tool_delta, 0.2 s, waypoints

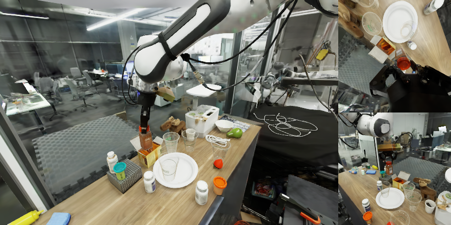R -117 290 511, -17 99 -1, 8 0 -100, 44. Camera 541, -2 40 92, 100 5 0

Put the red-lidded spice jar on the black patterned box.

R455499516500500503460
